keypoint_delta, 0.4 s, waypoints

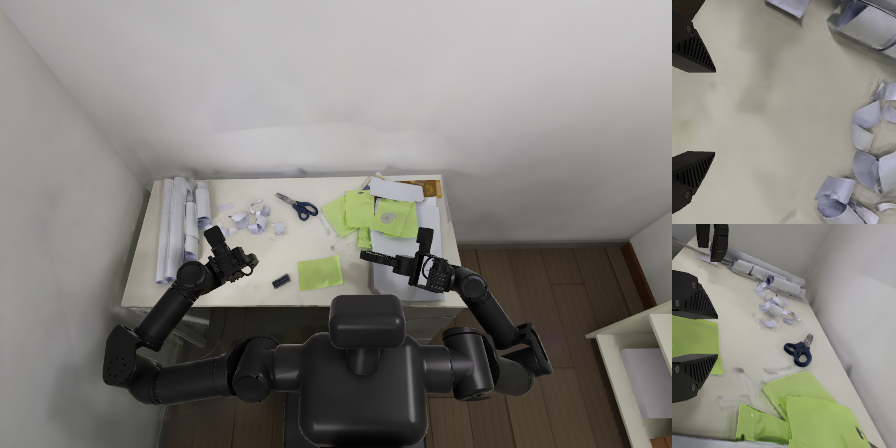R 80 1136 506, -77 45 44, 60 74 29, 34. L -339 1193 476, -10 98 18, 86 0 51, 75. Camera 1278, -2 88 48, 100 2 0

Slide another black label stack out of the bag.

done
